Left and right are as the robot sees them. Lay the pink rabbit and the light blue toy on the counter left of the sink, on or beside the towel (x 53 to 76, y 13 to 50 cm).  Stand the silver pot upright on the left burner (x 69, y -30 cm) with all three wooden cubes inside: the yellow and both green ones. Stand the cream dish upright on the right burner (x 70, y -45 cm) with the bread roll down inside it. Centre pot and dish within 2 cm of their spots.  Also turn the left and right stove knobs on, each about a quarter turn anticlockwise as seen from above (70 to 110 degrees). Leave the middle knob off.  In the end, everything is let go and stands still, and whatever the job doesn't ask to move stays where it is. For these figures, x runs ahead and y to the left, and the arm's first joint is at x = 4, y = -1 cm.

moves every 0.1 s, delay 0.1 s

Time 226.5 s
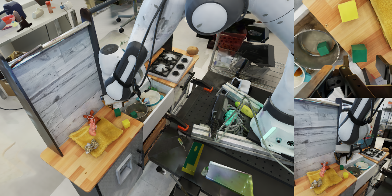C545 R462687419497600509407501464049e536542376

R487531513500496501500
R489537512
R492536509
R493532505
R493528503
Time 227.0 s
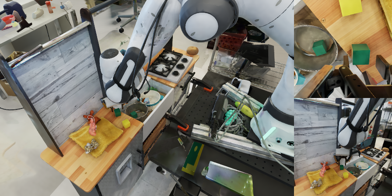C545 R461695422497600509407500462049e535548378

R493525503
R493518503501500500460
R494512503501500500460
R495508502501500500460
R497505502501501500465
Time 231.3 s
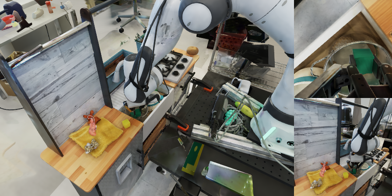C545 R486710428502600500405502469030e538551391

R492534506
R492526506
R493520506
R494514505500501502514
R494511505500501502513
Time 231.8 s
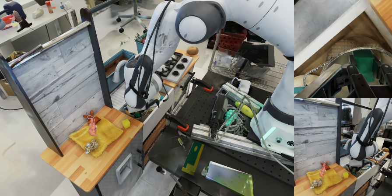C545 R485716428502600500405501470030e537557392

R497509503500501501513
R500507501500500501506
R504492497
R508477494
R508458494
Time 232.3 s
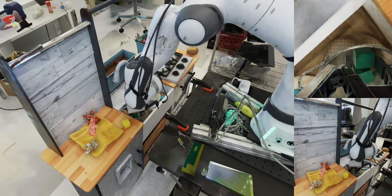C545 R484718430499600500405500470042e538557393

R510442494
R512439500499504499500
R517442506499508498500
R526457516499515497506
R532471525498521496506
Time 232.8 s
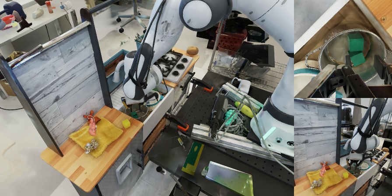C545 R484702435497600501402497478046e540547393

R535481530498526496500
R534487531498527496500
R526490520498521497500
R521489516498519497500
R517489513498518498500
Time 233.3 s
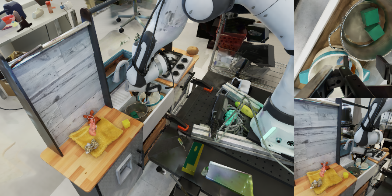C545 R493700447498600502400498504049e543544397

R516488513498517498500
R513489510498514498500
R512489509498512498500
R510489507498511498500
R509490505498510498500
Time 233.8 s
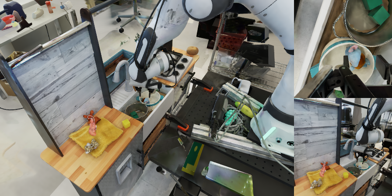C545 R496699453498600502402498518049e544544398

R508490504498510498500
R508491504498509498500
R508491504498509498500
R508491504498509498500
R507492502498507498500
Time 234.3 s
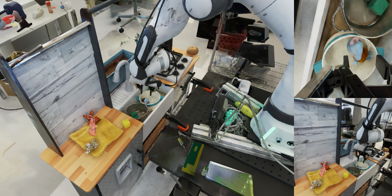C545 R497698456498600502404498526049e544544399

R506492499498505498500
R505493497498504498500
R504493496498503498500
R504493495498503498500
R504493495498503498500
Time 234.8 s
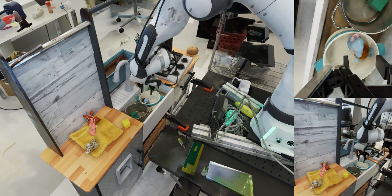C545 R498698456499600501404498528049e544544400

R503493496498502498500
R502493497
R502495498
R502497498
R503500498
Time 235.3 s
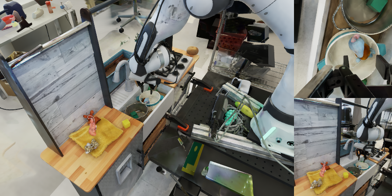C545 R498696456500600499405500530049e545543399

R503501498
R503501499
hold
hold
hold
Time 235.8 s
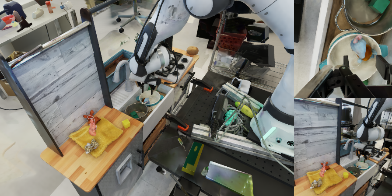C545 R499697455501600499405501530049e544543399

hold
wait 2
R495510505501505500500
R490521509501510500500
R489532509501509500500
R490541509500506500500
